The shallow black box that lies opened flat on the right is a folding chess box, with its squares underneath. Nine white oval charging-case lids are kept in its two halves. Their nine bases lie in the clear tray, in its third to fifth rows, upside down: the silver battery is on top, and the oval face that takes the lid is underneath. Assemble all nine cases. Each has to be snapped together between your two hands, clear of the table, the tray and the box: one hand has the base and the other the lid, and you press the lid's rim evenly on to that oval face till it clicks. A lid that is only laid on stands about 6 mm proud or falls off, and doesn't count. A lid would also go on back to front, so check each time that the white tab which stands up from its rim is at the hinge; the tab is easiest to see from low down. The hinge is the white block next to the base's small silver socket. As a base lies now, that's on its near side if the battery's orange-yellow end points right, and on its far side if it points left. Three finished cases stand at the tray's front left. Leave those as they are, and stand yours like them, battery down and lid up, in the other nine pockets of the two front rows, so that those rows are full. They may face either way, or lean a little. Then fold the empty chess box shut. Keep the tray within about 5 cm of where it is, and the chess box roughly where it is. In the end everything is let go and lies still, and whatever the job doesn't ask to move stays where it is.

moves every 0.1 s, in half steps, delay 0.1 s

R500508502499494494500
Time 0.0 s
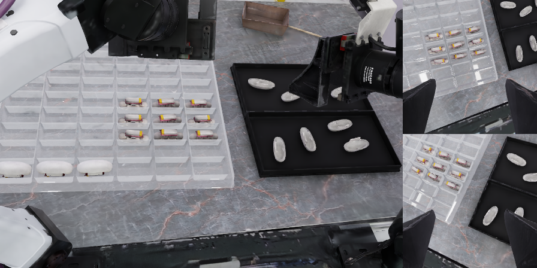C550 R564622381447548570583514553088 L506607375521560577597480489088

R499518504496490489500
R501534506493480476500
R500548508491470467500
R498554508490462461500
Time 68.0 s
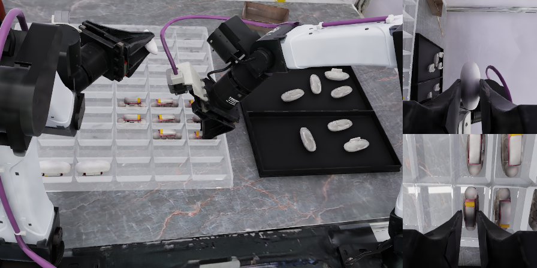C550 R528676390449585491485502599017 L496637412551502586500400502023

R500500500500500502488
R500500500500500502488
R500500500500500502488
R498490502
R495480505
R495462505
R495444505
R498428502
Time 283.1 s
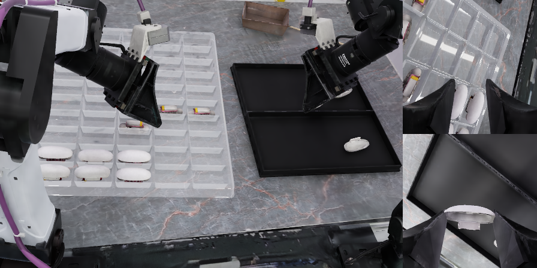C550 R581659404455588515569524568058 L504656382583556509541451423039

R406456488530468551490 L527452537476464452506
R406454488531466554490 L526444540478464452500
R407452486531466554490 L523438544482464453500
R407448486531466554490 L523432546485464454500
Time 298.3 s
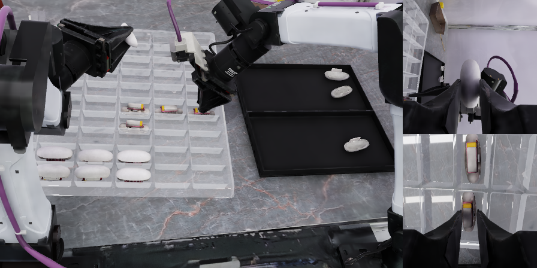C550 R526672406443582492487501599020 L486637414541502591499400503023

R497464503507500506500
R497482503
hold
R500506500
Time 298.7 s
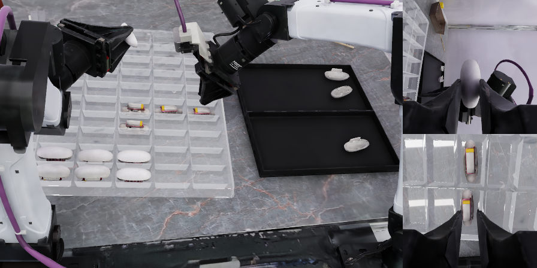C550 R525667406440580495487497599020 L486637414541502591499400503023

R500506500
R500506500
R500506500
R500506500
R500506500
R500504500
R500504500
R500504500
R500504500
R500504500
R500504500
R500504500
R500504502
R502504502
R502504502
R506512499497504497500
R511522498493506492500
R509528496491506492500
R511534496492506490500
R509530496491504492500
R509522496493504494500
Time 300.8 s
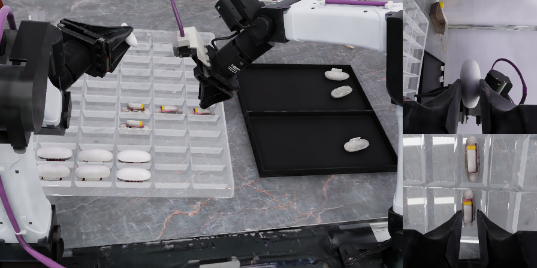C550 R526670406442581493487499599020 L486637414541502591499400503023

R507520495493504494500
R507520495493504494500
R507518495495504495500
R507520495493504494500
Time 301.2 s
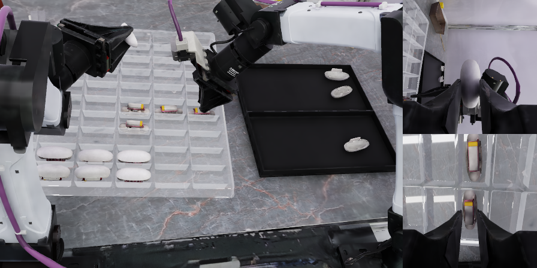C550 R526672406443582492487501599020 L486637414541502591499400503023

R507518495493504494500
R507520495493504494500
R507518495493504494500
R507510497495504497500
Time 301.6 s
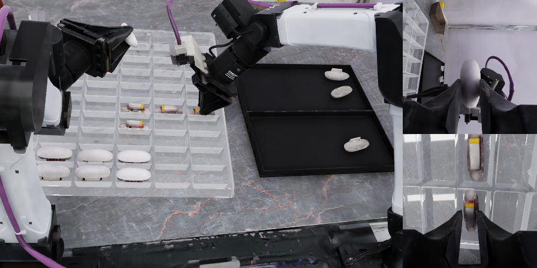C550 R526674405444583491487502599020 L486637414541502591499400503023

R505508495495504497500
R505506495495504497500
R505506495495504497500
R507506495495504497500
R505506495495504497500
R505506495497502497500
R505506495
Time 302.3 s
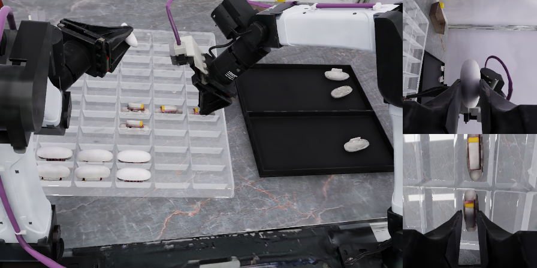C550 R526674405445583491488502599020 L486637414541502591499400503023

R505506495
R505506495
R505506495
R505506495
R505506497
R505506495
R505506495
R505504497
R503502497
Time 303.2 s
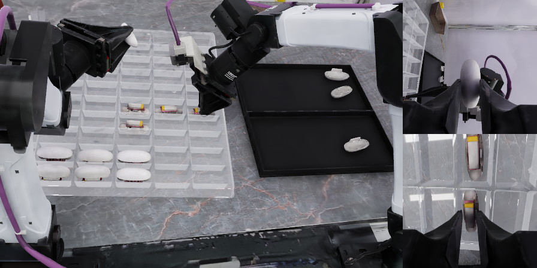C550 R526675406445583492489503599020 L486637414541502591499400503023

R503502497
R503502497
hold
R502502498498500500481
R502502498498500500481
R500500500500500500488
R500500500500500502489
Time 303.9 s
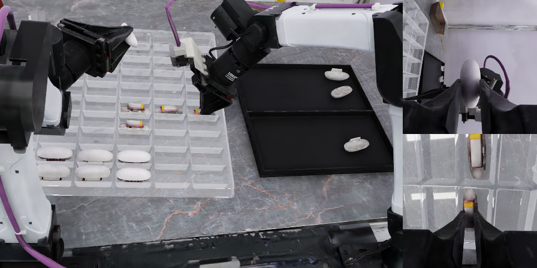C550 R527675405446583491489504599013 L486637414541502591499400503023

R500500500500500502489
R497490505
R494480511
R494462511
R491442512
R490422510
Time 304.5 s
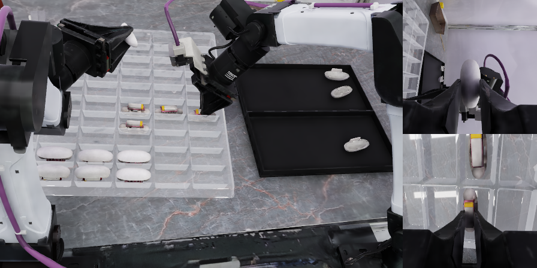C550 R527675405447584489489506599013 L486637414541502591499400503023

R487402512505500505490
R484398515503504513490
R484398517500510518490 L500500498
R484390517492518527490
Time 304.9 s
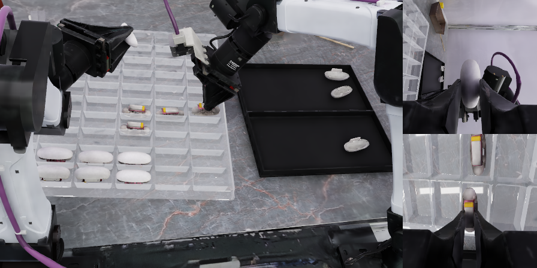C550 R528669403450585485490511599013 L486637414541502591499400503023

R481370520487526534490 L502500498
R479366522485532542490 L505500497
R480368518484534546490 L505500497500502500490
R483382513484536548490 L505500495
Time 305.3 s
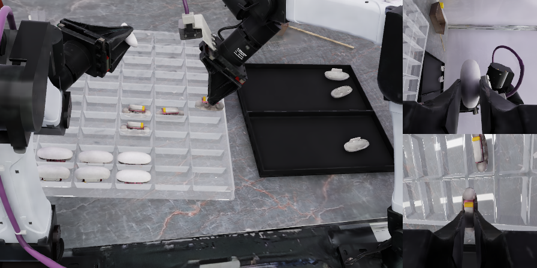C550 R529664403445581481500523597013 L486637414541502591499400503023

R484400509482536547490 L507498495
R486416509482536547490 L510498494500504500490
R483420515484534548490 L514498493
R482416517485534548490 L519498490
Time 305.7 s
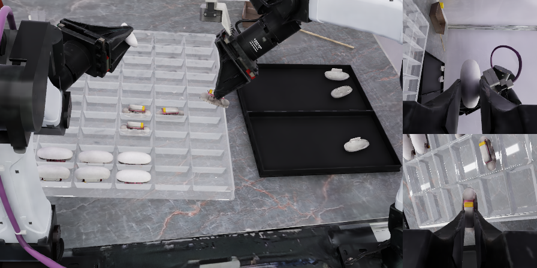C550 R531657401431569481517542589013 L486637414541502591499400503023

R479408520489534551490 L521498488500506500490
R481404522491536551490 L523498487500508500490
R483404523491536549490 L521498486500508500490
R484402525491536549490 L530498482500510500490
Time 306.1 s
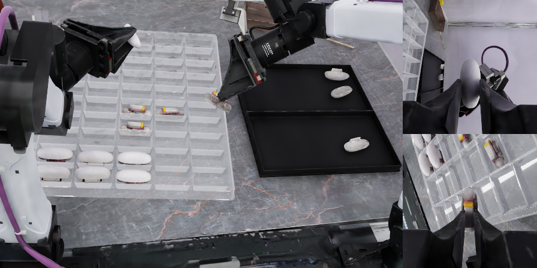C550 R533656399420558485528559575013 L488637414543502590500400503023

R484402527493534550490 L539496480500512500490
R486404526493534550490 L549496474500514500490
R488402526493536550490 L550494470500514500490
R491400525493536550490 L552494468500516500490
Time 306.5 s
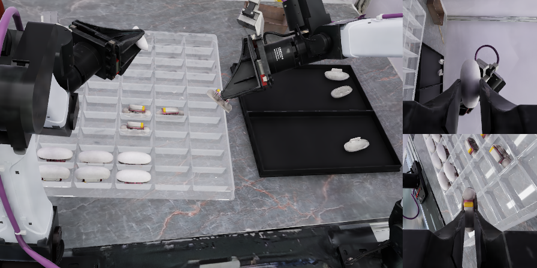C550 R534654398411546493534575558013 L492637413547502588500400502023

R493398525496536548490 L552494466500516500490
R494394527498536549490 L557498463500518500490
R496394526498536549490 L559500462498518500490
R500394527498538547490 L562500460498518500490
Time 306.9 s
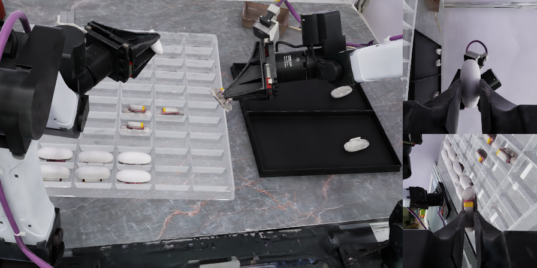C550 R535651397406534503533587537013 L500636410553501584500400502023

R502396527498540545490 L562496458498518500490
R504394529498544545490 L562496458498520500490
R505394532500546545490 L562498458498520502490
R508394530498546545490 L562500460498520502490
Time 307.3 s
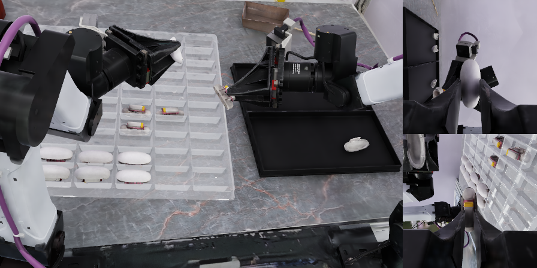C550 R536649395404525515527595516012 L510635406562501579500400501023

R508396530501544543490 L559498462498520502490
R506398530508536537490 L546494469500514500490
R503398523510536537490 L536492475500514500490
R501400516508536537490 L533490479502512498490
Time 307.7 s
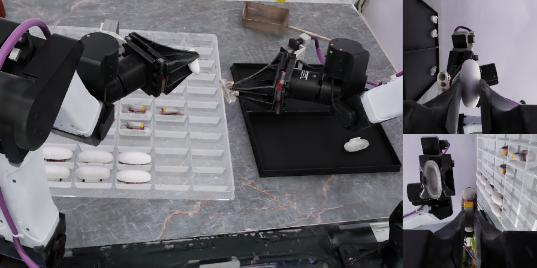C550 R538646397406519529519598497012 L518636401568503573501400503023

R499408512511530533490 L526490483502510498490
R494410511516526530490 L528488484502510498490
R489410514520522529490 L525488487502512498490
R490414510523518525490 L521488490502510498490
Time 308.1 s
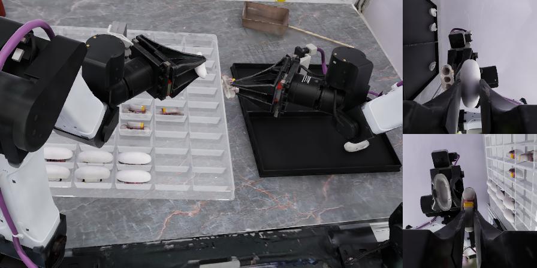C550 R538644396409516538512598487012 L521636400571503571501400503023

R490420508526514522490 L523492491502508498490
R492424509528512520490 L523500489500506500490
R490428506529510519490 L523504489
R491432504529508517490 L521506490
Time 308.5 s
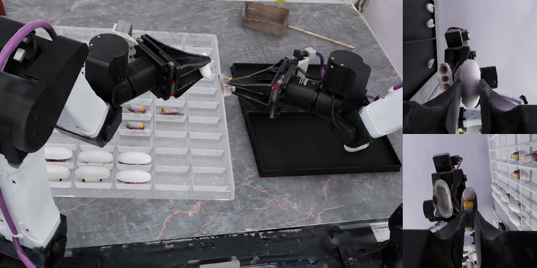C550 R536644396410515541509598485012 L523635398573502569500400502023

R492436507529508517490 L513508495
R494438507529508517490 L511508496
R494440507527508516490 L509506496
R494442507527508516490 L509504496
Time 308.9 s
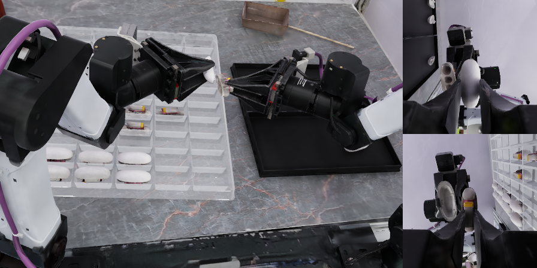C550 R535643395410513541509599487012 L524637398574503568501400504023

R496444509525508516490 L509502496
R498444510525508516490 L507500495
R497442512525508516490 L505500495
R498440510525508516490 L505498495
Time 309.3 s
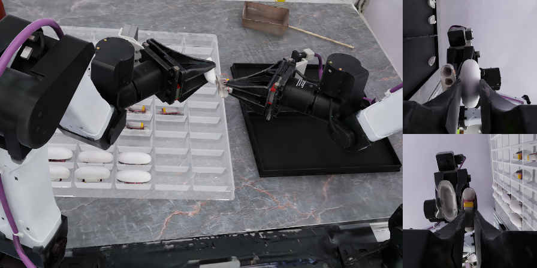C550 R535644395410513542508599487012 L525637398574503568501400504023

R498442510523508515490 L505498495
R498444510524506513490 L505500495
R501450506520504512490 L503502497
R501456504518502510490 L500504498
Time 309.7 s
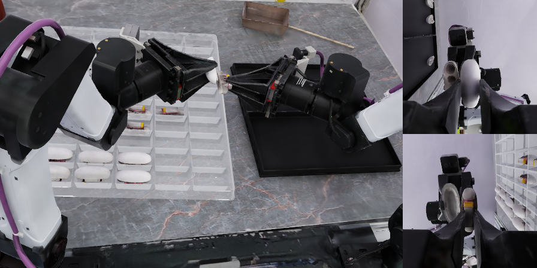C550 R534642395411510544506599490012 L526636398574502568501400502023

R500462502514500509490 L498506498
R500470500511500506490 L498506498
R500482500507500504490 L498506498
R500492500 L498506498
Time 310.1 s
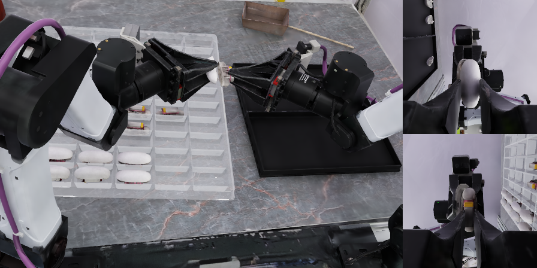C550 R534637396411503545502600497012 L526636398574501568500400502023

L500504498
R498504500
R498504500
R498504500
R500504500
R500504502
R500504502
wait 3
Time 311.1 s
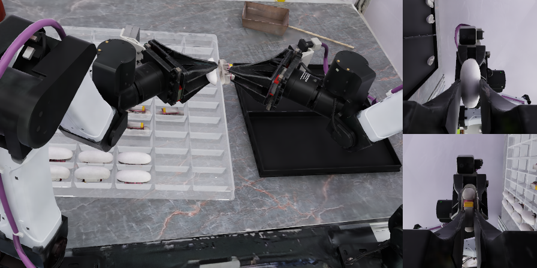C550 R534636396411502545501600499012 L526637397574502568500400502023

hold
hold
hold
hold
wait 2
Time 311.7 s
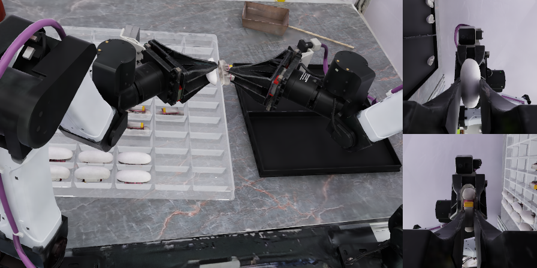C550 R534636396411502545502600498012 L526637397574502568500400502023

hold
R498498500
L502502498
R496498499 L504502499
R494498499 L505502497
R493498494 L507500497
R490498492500498500490 L507500495500502500490
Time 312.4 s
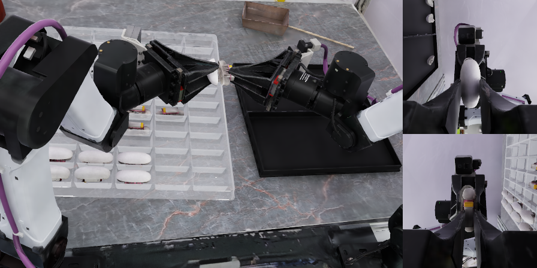C550 R534637396411503545502600498012 L526637397574502567501400502023

R490496490500496500490 L510500494500504500490
R488496487500494500490 L512500490500506500490
R482496480500490500490 L520498484500510500490
R478494471502486500490 L525496477502514498490
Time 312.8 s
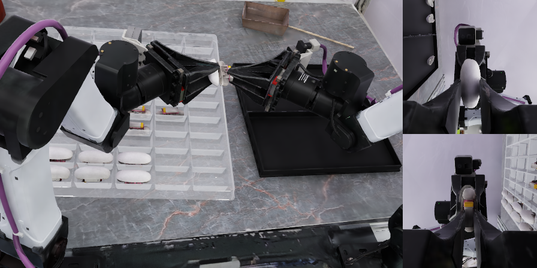C550 R534637396411503545502600498012 L527637397574502568501400502023

R469492456502478502490 L539494463502524498490
R462490441502470502490 L551492452502532498490
R465490445502472502490 L547490455502530498490
R466490448502472502490 L546490457502530498490
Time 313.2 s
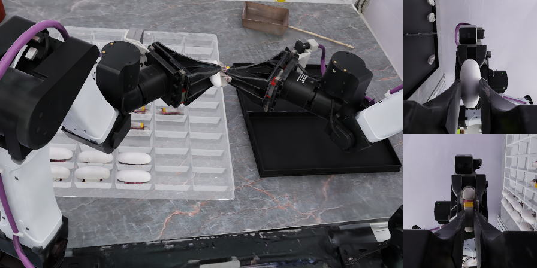C550 R533637395411503545502600497012 L527637396574503567501400503023

R476492462502480502490 L533492468502522498490
R481494473502486502490 L523494478502514498490
R486494481502490500490 L518494483502512498490
R490496488500494500490 L510494490502508498490
R493496494500496500490 L505496495502504498490
R496496499500500500490 L502496498502502498490
R499498504 L498496502502500498490
R499496504500502500490 L497496503
R503496505 L495496505502498498490
R506498510500504500490 L490496508502496498490
R505496507 L490494506
R505496507 L490494506
R503496505 L493494505
R503496505502502502490 L495494503502500498490
R502494502 L495494503
R502494502502500502490 L498494502
R502494502 L498494500
R502494502 L498494500
R502494502 L496494501
R502494502 L496494501
R500496500 L498494502
R500496500 L500494500
R500496500 L500494500
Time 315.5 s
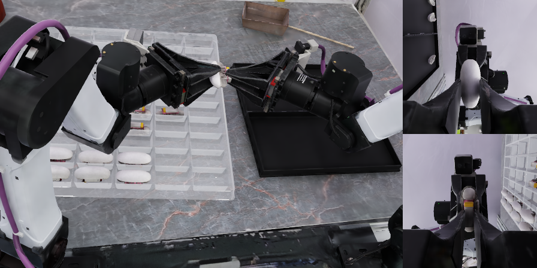C550 R533637395411503545502600497012 L527638396574503567501400503023

L498496500
hold
hold
hold
